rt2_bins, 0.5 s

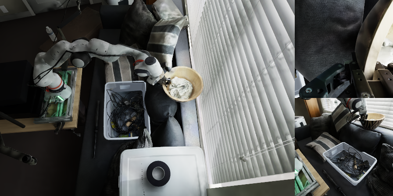R 835 -50 439, 35 -1 -94, 94 -6 35, 17. Camera 660 -790 1707, 2 45 -89, 100 -6 0

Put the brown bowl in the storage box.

0 115 98 163 128 128 128 255
